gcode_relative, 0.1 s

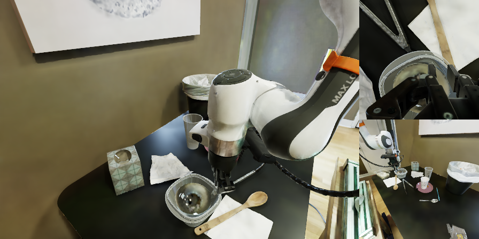R 385 227 142, 5 -10 -99, -74 67 -10, 23. Camera 224 569 568, 59 -65 -47, -75 -66 -4

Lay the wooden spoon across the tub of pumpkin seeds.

G91 G1 X-4.2 Y-8.6 Z-22.0 A0.9 B0.5 C3.5 S34.1
